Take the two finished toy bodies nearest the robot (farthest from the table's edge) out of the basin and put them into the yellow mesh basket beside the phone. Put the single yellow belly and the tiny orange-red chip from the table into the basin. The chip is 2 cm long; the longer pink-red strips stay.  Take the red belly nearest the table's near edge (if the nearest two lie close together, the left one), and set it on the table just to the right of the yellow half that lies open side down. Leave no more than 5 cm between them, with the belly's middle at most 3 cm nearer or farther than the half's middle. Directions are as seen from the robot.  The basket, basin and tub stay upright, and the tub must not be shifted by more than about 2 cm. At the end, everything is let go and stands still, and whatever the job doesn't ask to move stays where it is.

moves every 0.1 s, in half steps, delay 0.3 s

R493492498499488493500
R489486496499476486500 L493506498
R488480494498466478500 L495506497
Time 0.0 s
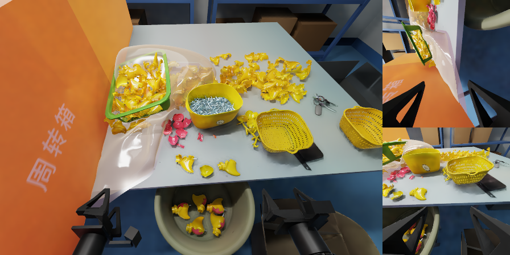C555 R566618276496535594600502503089e568607117 L446622271499539592501592462089e475605115

R495486497498474481500 L496504498
R493484495498472481500
R492486496497476484500
R490482498498472481500
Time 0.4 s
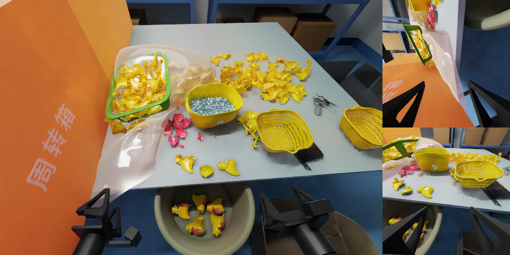C555 R563615275484536592598495519089e577606117 L446622271499539592501592462089e475605115

R494486499499476483500
R488482502499470480500
R494484502501474482500
R487484503499470480500
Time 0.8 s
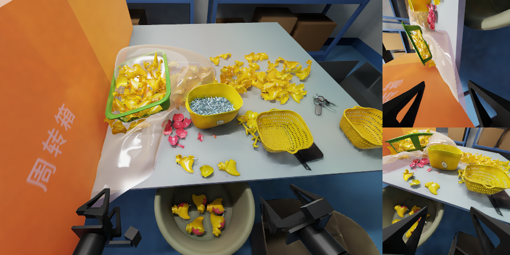C555 R560612273470541586591486539089e593604120 L446622271499539592501592462089e475605115

R493488503499476483500
R488484504499470480500
R494486505499474483500
R488486507498468478500
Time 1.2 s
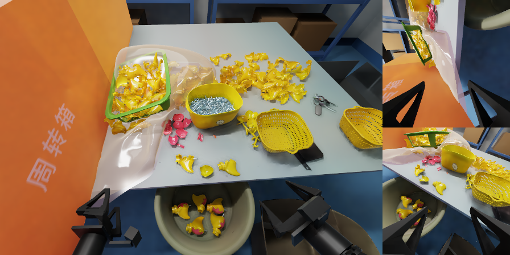C555 R557610273460545580582478553089e606601126 L446622271499539592501592462089e475605115

R495488509501474482500
R490486510499468480500
R496490511501476482500
R493488516501470479500
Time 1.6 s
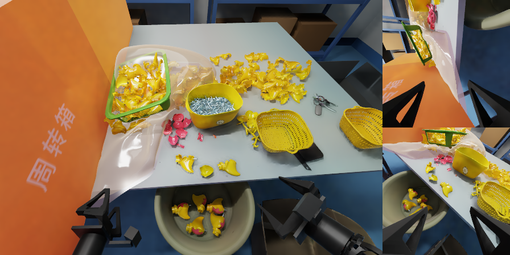C555 R553607273449551570566471569089e619597135 L446622271499539592501592461089e475605115

R498490517502476483500
R493488516501472482500
R499488518502478483500
R494492518501474482500
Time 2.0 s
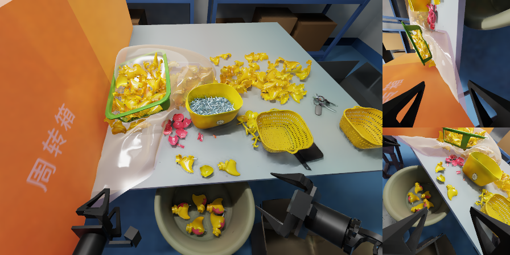C555 R548606273441558556544466583089e631592148 L446622271499539592501592461089e475605115

R498490522502476483500
R496488524502474483500
R499488524502476483500
R497488525502474483500
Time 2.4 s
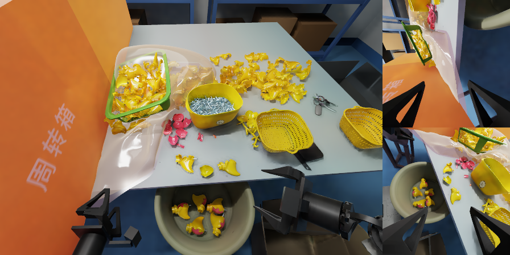C555 R545605274438564544526463589089e637587160 L446622271499539592501592461089e475605115

R497488525502476483500
R495488529503474482500
R495488529502474483500
R494490531502474483500
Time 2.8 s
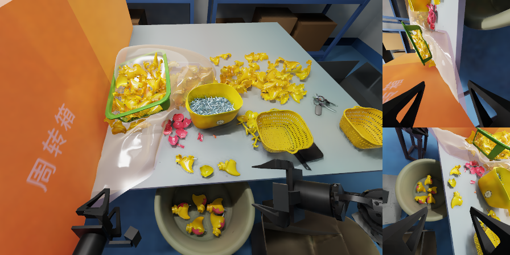C555 R542604276437571531504463593089e640584173 L446622271499539592501592461089e475605115

R496488534503476485500
R494488533503474485500
R491490530503476485500
R488488533502474483500
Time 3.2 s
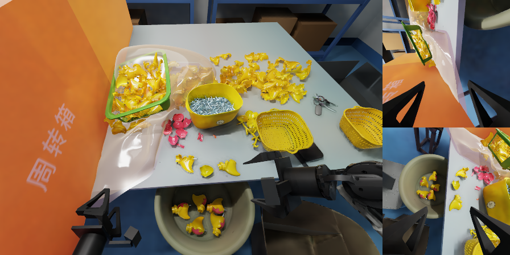C555 R540604279440578519482464592089e639581186 L446622271499539592501592461089e475605115

R490488529502476486500
R483488537502466480500
R479490540500454474500
R472488545498444468500e444466622
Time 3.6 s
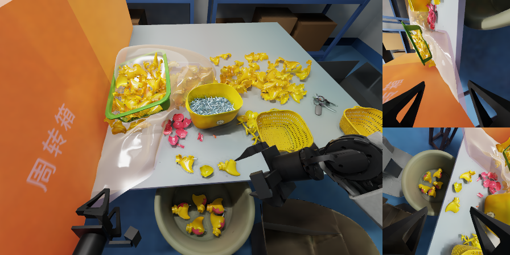C555 R537604281446584508463468587089e635580197 L446622271499539592501592461089e475605115

R466484553499438467500e437452633
R467486555501432463500e432440639
R466492556500428459500e424434641
R461496554500422456500e415430640
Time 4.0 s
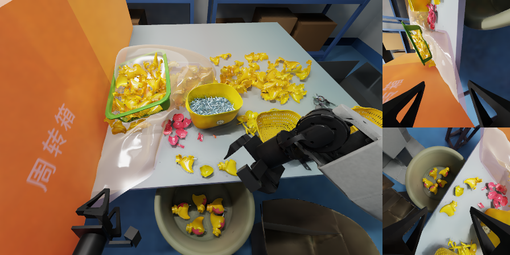C555 R532604285458590492436477573089e627578213 L446622271499539592501592461089e475605115

R463498550501430460495e421428625
R468498546501438466495e430428610
R480492539503456475500e452442580
R491488533505474483500e469460551
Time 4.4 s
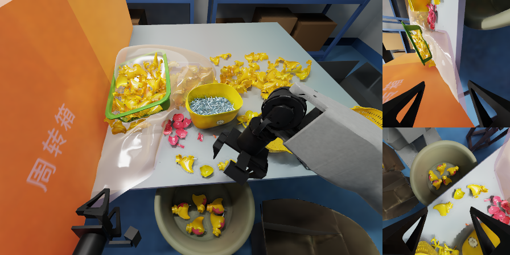C555 R528606289474595482416488553088e620572226 L446622271499539592501592461089e475605115

R500484526505492493500
R505486516
R512502506
R511504504
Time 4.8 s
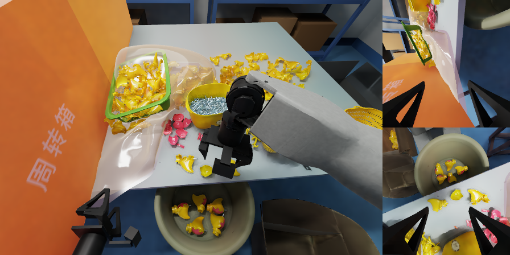C555 R523606293492597479405499531085e612565238 L446622271499539592501592461089e475605115

R511504504
R508502504
R507502502
hold
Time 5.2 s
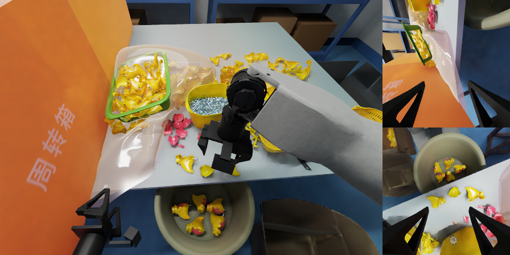C555 R523604294491597480405498531085e612564239 L446622271499539592501592461089e475605115

hold
hold
hold
R501508520506490501491
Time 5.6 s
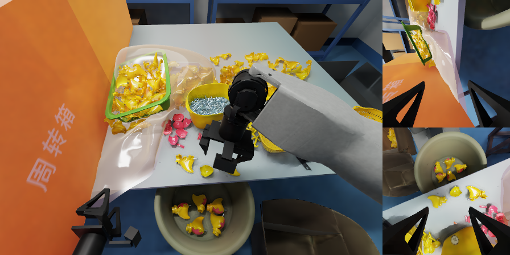C555 R524604294491597479405498532085e612564239 L446622271499539592501592461089e475605115

R503518539513480500491
R506530567524470498479e497464525
R500534582530462499484e497456531
R506526603534454498474
R512518614537456498483
R505526599533458499476
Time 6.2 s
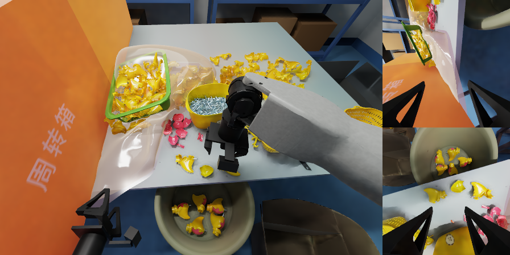C555 R525615302496599490401497511058e612562240 L446622271499539592501592461089e475605115

R500536582528460500486e488486514
R497544551516474500490e493480516
R501542530509486498500
R499514521506496498500
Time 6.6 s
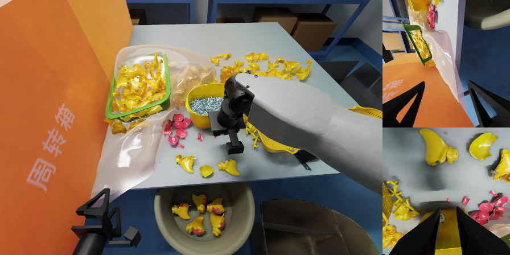C555 R527619325494599515402497480025e610559243 L446622271499539592501592461089e475605115

R493498508e496490508
R491492502e498488507
R492488506
R494494505
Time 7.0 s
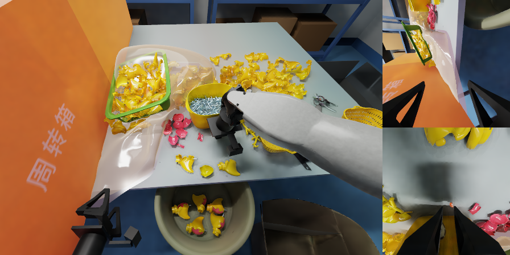C555 R529627328495598517404500474023e609558244 L446622271499539592501592461089e475605115

R494496502
R494496502
R496496501
hold
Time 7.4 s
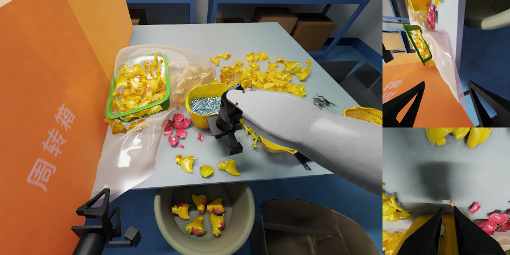C555 R529626328496598517404501473023e609557245 L446622271499539592501592461089e475605115

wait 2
R492510506498496501500
R486522511498492501500
R491532508500494500500e488480517
R496534501e495472517
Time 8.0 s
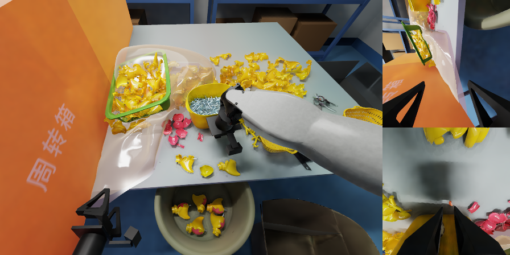C555 R527626328494598517404499473023e608556246 L446622271499539592501592461089e475605115

R504514505500500497495
R507496512503502497495
R504504499502500499492
R502504499500500500492
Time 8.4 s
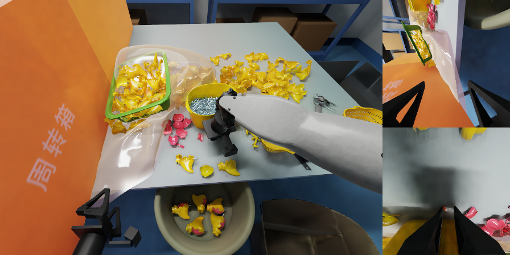C555 R525630330493598518405499470021e607554248 L446622271499539592501592461089e475605115

R504504499499500498493
R503504497499500498495
R502502499500500500495
R500502500500500500495
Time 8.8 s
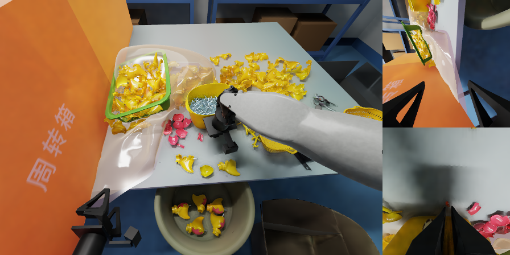C555 R525630331493598518404499470010e606553248 L446622271499539592501592461089e475605115

hold
hold
hold
hold
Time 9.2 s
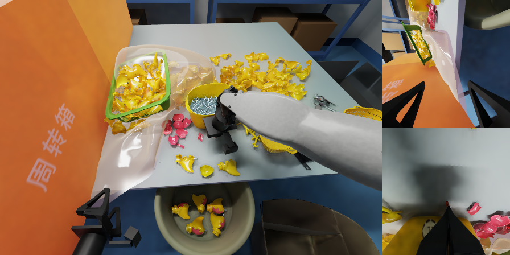C555 R525630331493598518404499470000e606553248 L446622271499539592501592461089e475605115

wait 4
R502498496500498500513
R505498493497498500513
R509500495497500500520e508472509
R506502495497498500511e506468511
R509506498497498497507
R510510500497498497500
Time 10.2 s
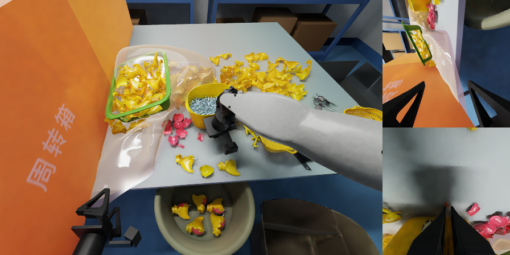C555 R525631329494598517405499470016e606553249 L446622271499539592501592461089e475605115

R507510499
R504506499
R503504497
R503504500
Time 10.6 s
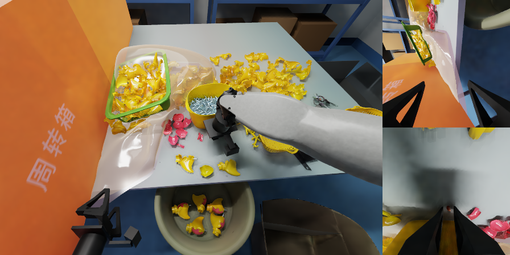C555 R526631329494599516405499468022e607550250 L446622271499539592501592461089e475605115

R503504500
R502504499
R502504499
R503502500
R502502499
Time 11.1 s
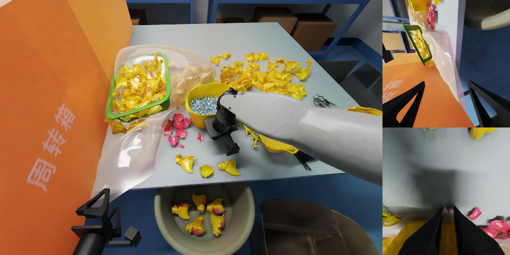C555 R526631329494599515405499468022e607550250 L446622271499539592501592461089e475605115

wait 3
R502502499500500500495
R502502499500500500495
R502502499498500501492
R497502497498500501492
R499502498498500501493
R499502498500500500495
R499502498500500500495
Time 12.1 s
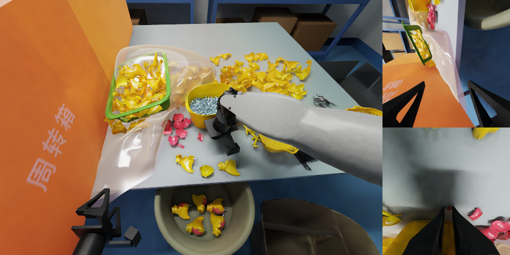C555 R527631329494599515405500468012e607550250 L446622271499539592501592461089e475605115

R502502499500500500495
R502502499500500500495
R502502499500500500495
R499502498500500500506
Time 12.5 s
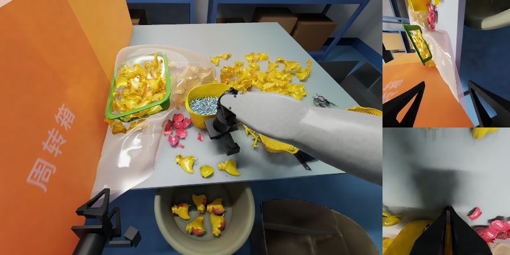C555 R526631329494599515405499468007e607550250 L446622271499539592501592461089e475605115

R499500498
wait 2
R501474492500500500490
R500448484
R491434461498512504494
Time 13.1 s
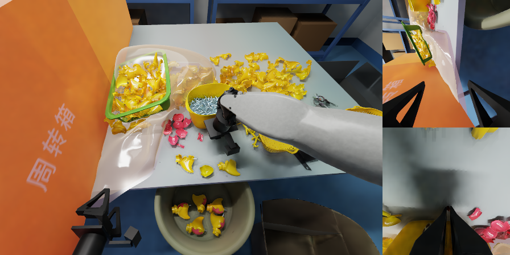C555 R526631329494599515405499468007e608550249 L446622271499539592501592461089e475605115

R490428449499526506494
R480448418496542508494
R473468399496552511494
R468482384494556512494
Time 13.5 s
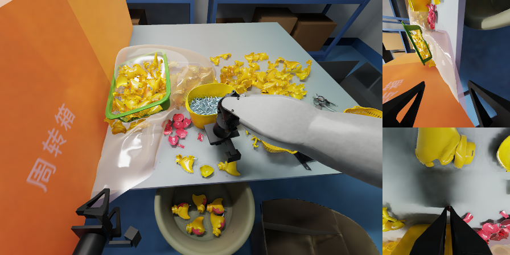C555 R526627318495599511403498477007e612549247 L446622271499539592501592461089e475605115

R469494376490556513494
R472498373489554512494
R472494379490556510494e520552455
R470492386493556511494e515556455
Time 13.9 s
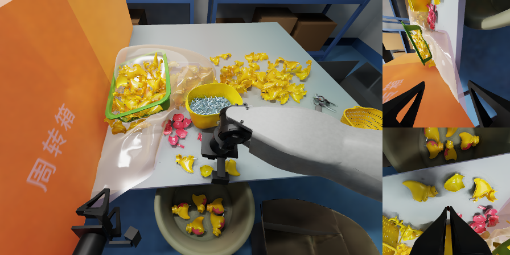C555 R519622296492599510402490518007e618552242 L446622271499539592501592461089e475605115

R466498384492558512494
R473522396490558513494
R479542417489556512494
R487566449490556510494
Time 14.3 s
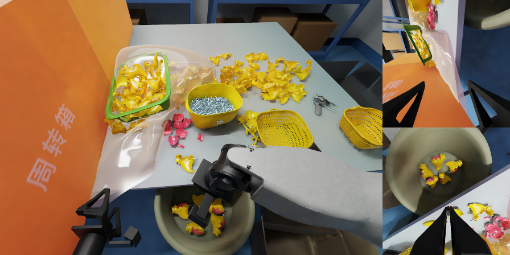C555 R514622276489599508416487552007e622561234 L446622271499539592501592461089e475605115

R490578475493556511494
R491600492492558512494e479590419
R493620498489560512494e468602405
R487630526490550510494e449596421
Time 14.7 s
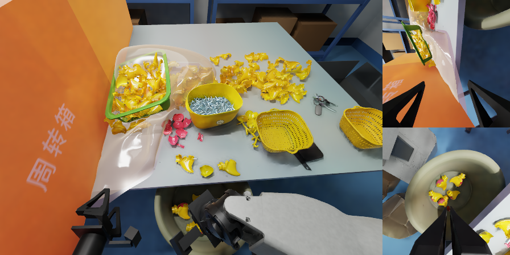C555 R511635259484599506449486585007e621574223 L446622271499539592501592461089e475605115

R485644551493542508494e433590436
R486638553495528504494e430576454
R484618541496514501494e433556471
R482578519
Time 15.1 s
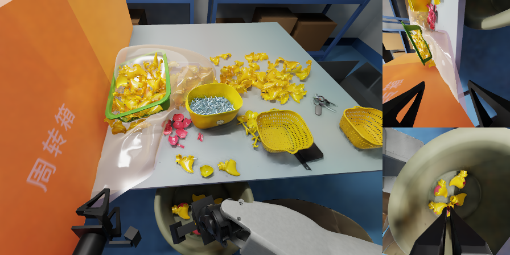C555 R510653263481598507473488595007e616587212 L446622271499539592501592461089e475605115

R481546515
R490516523504500505514
R494494525503500503508
R498486522503500503505
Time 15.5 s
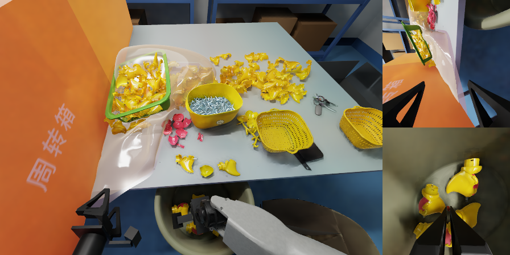C555 R508674264482598504479492597007e608596206 L446622271499539592501592461089e475605115

R499486521
R499486521
R499486521
R500488516
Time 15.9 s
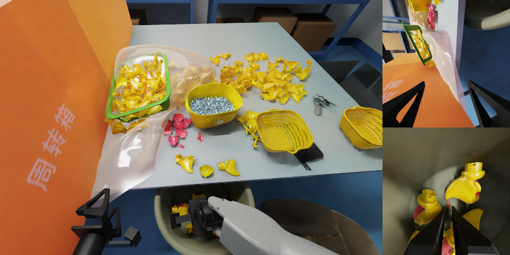C555 R507676265481598504478491597014e606597206 L446622271499539592501592461089e475605115

R500492510
R501496504
hold
hold
